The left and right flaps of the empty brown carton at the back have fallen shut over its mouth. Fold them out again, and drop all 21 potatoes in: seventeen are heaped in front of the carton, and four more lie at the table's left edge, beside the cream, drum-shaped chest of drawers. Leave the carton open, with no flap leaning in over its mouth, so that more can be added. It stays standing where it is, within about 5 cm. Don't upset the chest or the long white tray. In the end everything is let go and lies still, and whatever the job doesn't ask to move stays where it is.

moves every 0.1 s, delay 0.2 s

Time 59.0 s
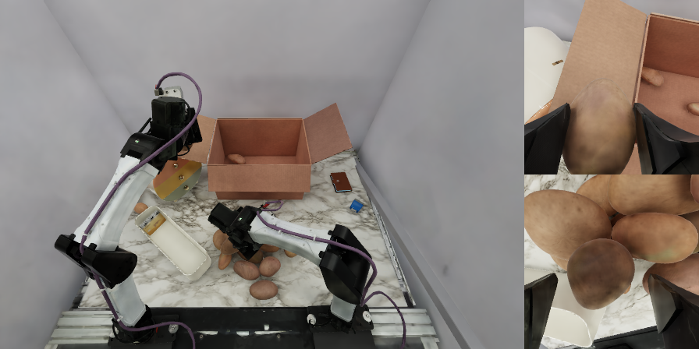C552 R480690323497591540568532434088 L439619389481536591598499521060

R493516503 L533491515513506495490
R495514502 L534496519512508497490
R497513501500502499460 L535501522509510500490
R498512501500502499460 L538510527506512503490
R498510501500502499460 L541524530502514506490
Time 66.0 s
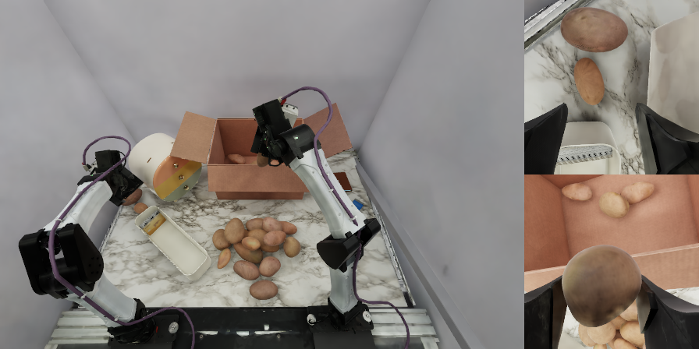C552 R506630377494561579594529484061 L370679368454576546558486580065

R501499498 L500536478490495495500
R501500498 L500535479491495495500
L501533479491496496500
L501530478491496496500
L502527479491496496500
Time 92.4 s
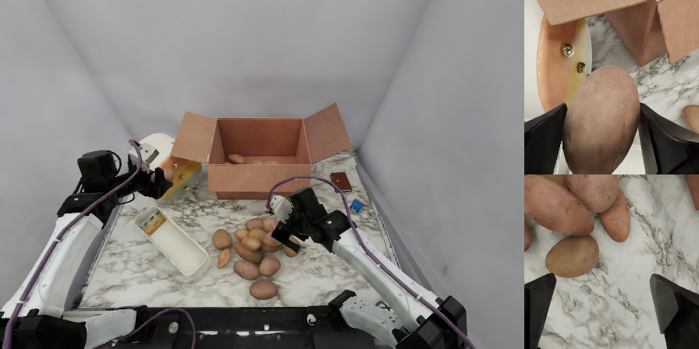C552 R527676330466583544552478583092 L421643359540544581586511451066

R496521482492492497500 L518462518506493498490
R496521481492491497500 L519462518506492498490
R497523479492490497500 L523459522506492497490
R498524478491490497500 L527457525506493497490
R498524478491490498500 L522464523504493497490
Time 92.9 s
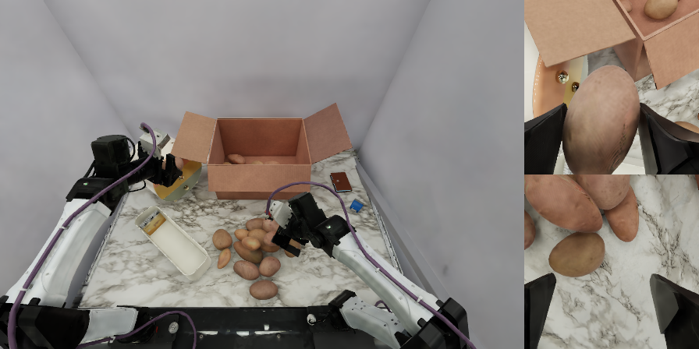C552 R527679327465584542548477585092 L430635365537545581588511454066

R498523478492489498500 L517471520503493498490
R497519481492490498500 L510479515502493498490
R496515484492492499500 L507482511502494498490
R495512487492493499500 L506481510503495498490
R496513487492494499500 L506479510504495498490
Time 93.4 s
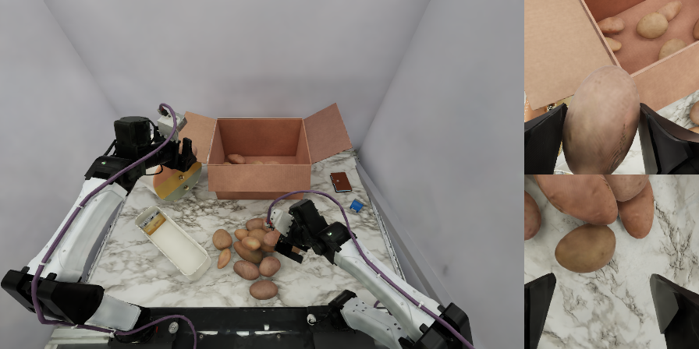C552 R528683324464585539542477588092 L440630373535547581589509456066

R497513487492494498500 L508477511505496498490
R497513487492495498500 L509478511505496498490
R498513487492496498500 L510479512505496498490
R500512489493497498500 L509481512505496498490
R502509491494498498500 L505481509506496498490
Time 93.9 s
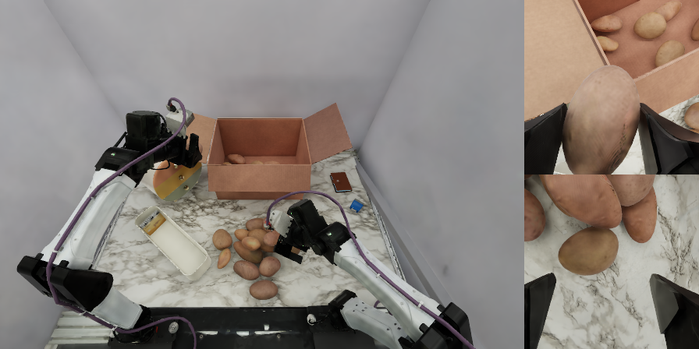C552 R526684323462585537540479589092 L444630376534550580590508457066

R502504495497499499500 L504481508506497498490
R501501498 L504480507506497498490
R501500500 L505478509506497498490
L507479509506497498490
L507480509506497498490
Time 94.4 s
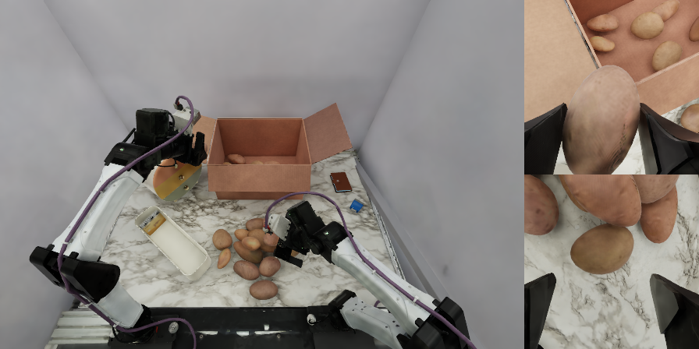C552 R526687321462587531537483592092 L447631378533552578590507457066

L506481508506497498490
L503480507506497498490
L501479506507497498490
L499478504508497498490
L499477504508497497490
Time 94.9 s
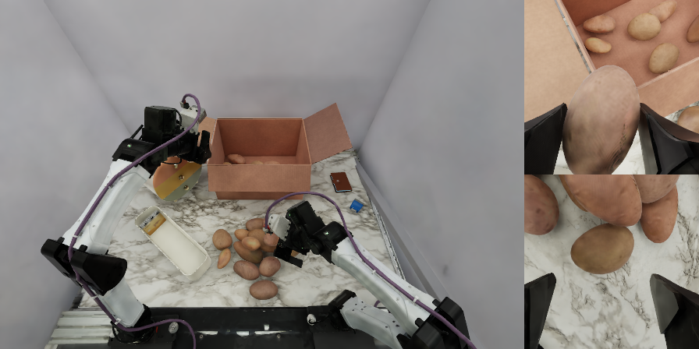C552 R526687320462587531537484592092 L450632380533554577590506457066

L499477504508497497490
L499477504508497497490
L499478504508497498490
L500478503508498498490
L500479502507499498490
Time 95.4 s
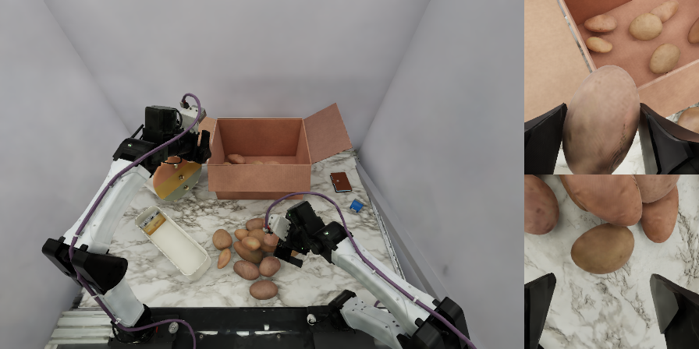C552 R526687320462587531537484592092 L450632380532554578591506459066

L500482501506500498490
L499485499504500499490
L498490498
L498494497
L498498497
